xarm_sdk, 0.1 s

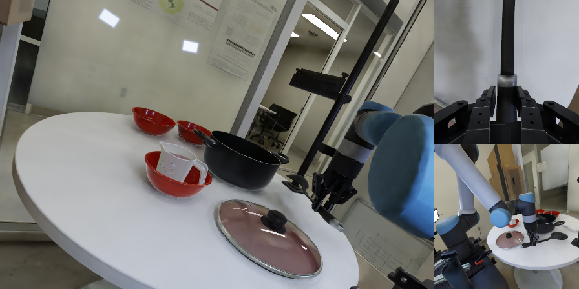R 363 -262 65, 0 0 -100, -49 -87 0, 24. Camera 61 456 280, 73 -65 -24, -54 -75 39
arm.set_servo_cartesian([362.7, -261.6, 64.6, -180.0, 0.2, -29.5])
arm.set_gripper_position(237)

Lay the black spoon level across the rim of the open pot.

arm.set_servo_cartesian([362.7, -261.6, 98.5, -180.0, 0.1, -29.4])
arm.set_gripper_position(0)
